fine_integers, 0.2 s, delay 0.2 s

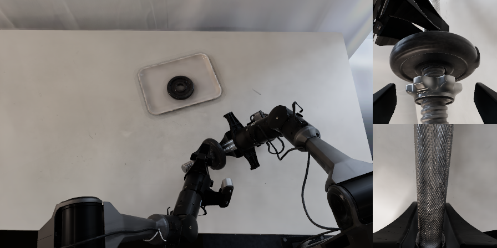R 281 -82 100, -1 53 -85, -85 -45 -27, 25. L 237 -16 125, 86 -22 -45, -44 10 -89, 81. Camera -14 21 930, 41 1 -91, 1 -100 -1
28065,-8166,10014,-22984,12801,3817,2453,23680,-1600,12531,-13818,17662,-10947,8140

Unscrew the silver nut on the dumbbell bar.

28028,-8175,9990,-23013,12768,3813,0,23698,-1698,12598,-14966,17752,-10957,2963
